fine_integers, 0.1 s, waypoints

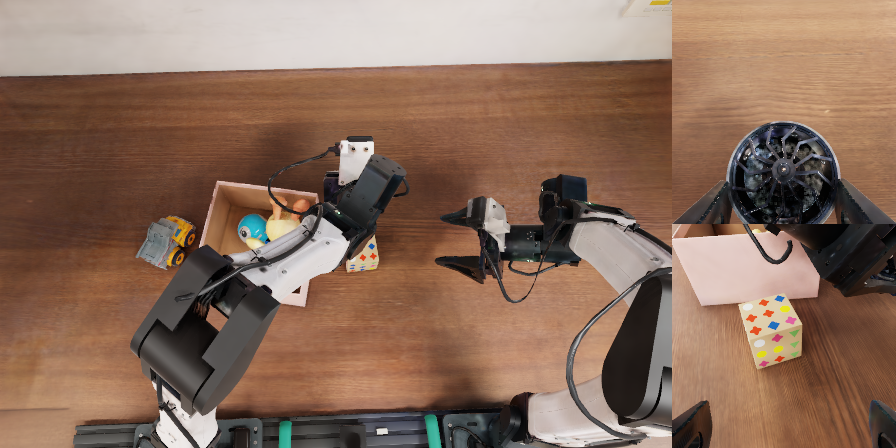R 296 -161 115, 22 89 -41, 97 -25 -3, 73. L 437 -17 80, 77 -3 -64, -3 -100 1, 50. Camera 67 27 788, 37 -1 -93, -4 -100 0
29628,-16118,11524,-17384,-13221,-10959,7262,43703,-1706,8009,28233,-327,13274,4966

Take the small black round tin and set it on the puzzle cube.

29511,-15772,12019,-17456,-13511,-10904,7220,38192,-5561,15777,24099,-10141,10920,4475
